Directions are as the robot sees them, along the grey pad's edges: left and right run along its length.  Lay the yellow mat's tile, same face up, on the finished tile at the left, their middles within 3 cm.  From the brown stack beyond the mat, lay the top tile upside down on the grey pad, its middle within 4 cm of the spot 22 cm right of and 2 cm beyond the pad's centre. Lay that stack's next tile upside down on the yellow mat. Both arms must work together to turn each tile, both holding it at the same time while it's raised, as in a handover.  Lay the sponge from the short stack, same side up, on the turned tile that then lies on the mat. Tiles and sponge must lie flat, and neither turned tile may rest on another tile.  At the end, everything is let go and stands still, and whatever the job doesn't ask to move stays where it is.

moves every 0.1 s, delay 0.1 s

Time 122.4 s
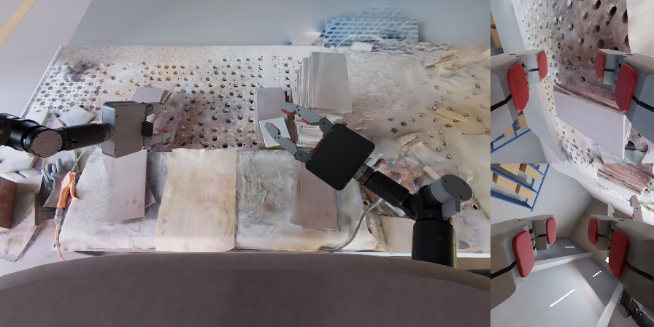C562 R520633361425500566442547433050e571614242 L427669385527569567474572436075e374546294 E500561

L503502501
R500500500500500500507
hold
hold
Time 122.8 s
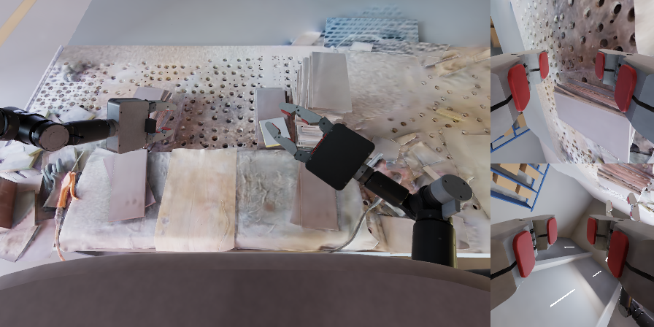C562 R520633361425500566442547433048e571614242 L428669388526569567474572436074e375548295 E500561

R500500500500500500506
hold
hold
hold
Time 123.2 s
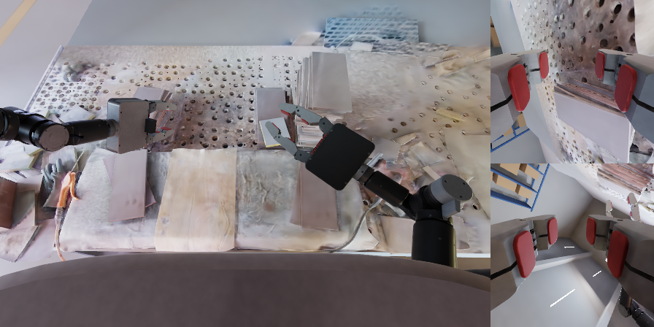C562 R520633361425500566442547433044e571614242 L428669388526569567474572436077e375548295 E500561

R500500500500500500509
hold
hold
R499500500500500500505
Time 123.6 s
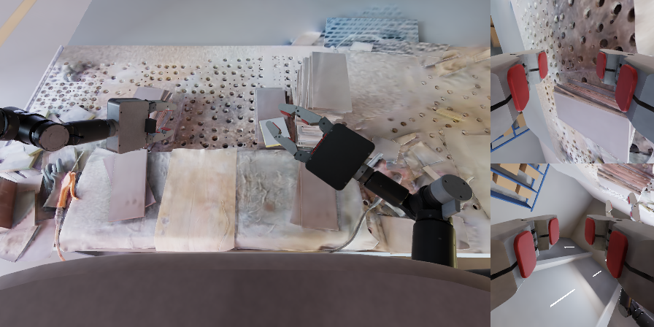C562 R520633361425500566442547433051e571614242 L428669388526569567474572436074e375548295 E500561

R499500500500500500505
hold
hold
R500500500500500500509
